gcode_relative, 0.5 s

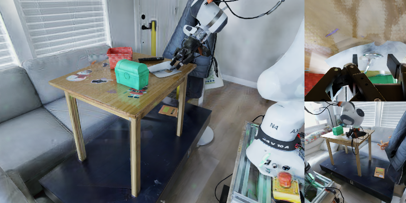R 504 -172 25, 37 58 -73, -84 54 0, 51. Camera 137 678 361, 44 -73 -52, -86 -51 1

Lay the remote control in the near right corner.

G91 G1 X50.2 Y-18.7 Z26.2 A-11.4 B8.7 C-6.4 S55.9
